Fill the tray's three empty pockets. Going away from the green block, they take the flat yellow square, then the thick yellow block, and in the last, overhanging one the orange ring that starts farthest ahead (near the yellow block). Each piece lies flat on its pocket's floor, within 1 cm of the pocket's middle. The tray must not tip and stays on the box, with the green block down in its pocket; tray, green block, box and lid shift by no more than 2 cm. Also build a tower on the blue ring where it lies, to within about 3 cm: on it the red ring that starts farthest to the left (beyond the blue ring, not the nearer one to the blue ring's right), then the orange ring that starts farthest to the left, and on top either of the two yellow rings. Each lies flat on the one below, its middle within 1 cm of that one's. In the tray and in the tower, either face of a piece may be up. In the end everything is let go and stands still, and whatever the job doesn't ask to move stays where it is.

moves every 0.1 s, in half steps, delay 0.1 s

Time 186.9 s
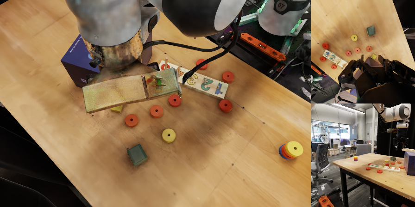C563 R483614307502600498403502478055e572526384

R489572497504504504500
R492550500504504504500
R494540503504504504500
R497534503505504503500
R498532504505504503500
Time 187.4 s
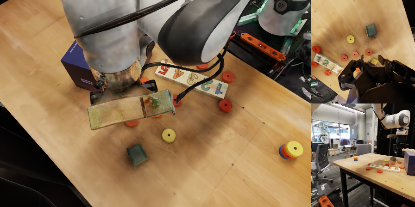C563 R481625305502600498402502478055e570530382

R498532504505504503500
R498532504504502504500
R498532504504502504500
R498530504504502504500
R498528504505502503500
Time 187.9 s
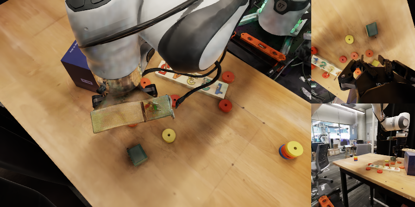C563 R481629306502600498402501478055e569531381

R498522504505502503500
R498516504505502503500
R497512503504502504500
R497510503504502504500
R497510503504502504500
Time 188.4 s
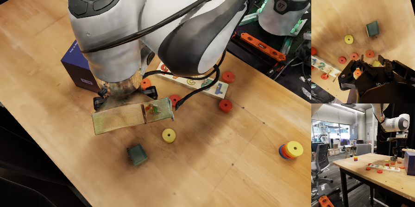C563 R482631306502600498402502478055e569532381

R498510504505502503500
R498510504505502503500
R499508501
R500504500
hold
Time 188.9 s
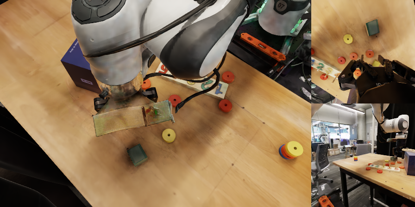C563 R481632306501600500402501479055e569532381

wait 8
R499508501
R499516501
R499522501
R500528500
R500524500
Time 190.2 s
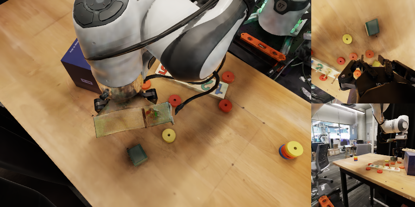C563 R481634306500600500402500479055e569533380

R501524501
R501522501
R501520501
R501518501
R501516501
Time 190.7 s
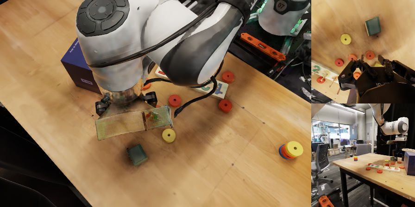C563 R481637306500600500402500479055e568534380

R503514500
R503510500
R503508500
R503508500
R503508500
R503506500
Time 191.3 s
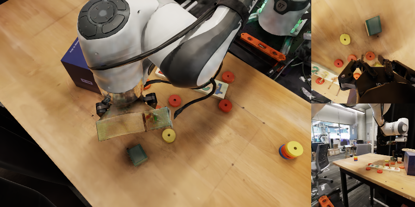C563 R481638306500600500402500479055e568534380

R501504501
hold
hold
hold
hold
R500500500500500500460
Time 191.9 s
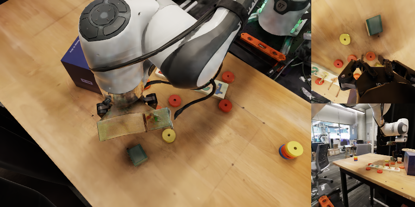C563 R481639306500600500402500479055e568534380

R500500500500500500460
R500500500500500500460
R500500500500500500460
R500500500500500500466
R500500500500500500466
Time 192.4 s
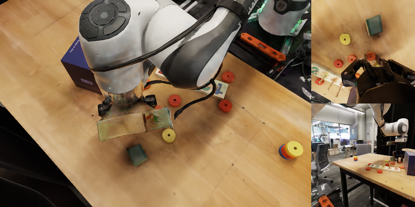C563 R481639306500600500402500479035e568534380

R500500500500500500466
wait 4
R502452493
R502406487
R507362475
R515336465
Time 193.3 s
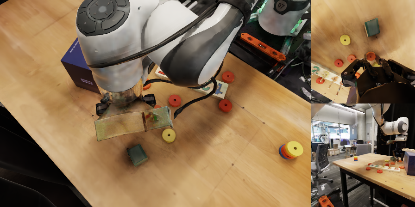C563 R480634305499600499402499479035e569533380

R517346471
R515370481499502499490
R508402503497502500490
R503422524497502500490
R497438554494502500490
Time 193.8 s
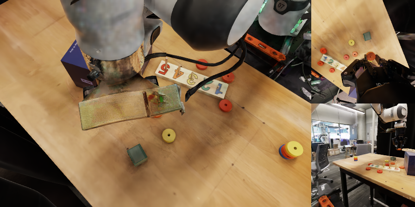C563 R481609300497600497402496478035e572528382

R494446578493500501490
R495450596492498500490
R501462579492496500490
R506468573489496499490
R511476563489496499490
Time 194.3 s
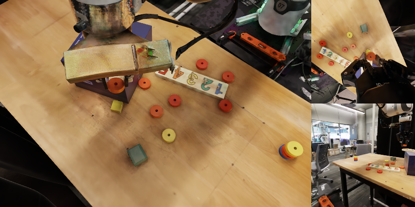C563 R476600312493600495402492480035e575521388

R511480557489496499490
R513484547490496498490
R513492539490498498490
R511500530493498498490
R511506525493498498490
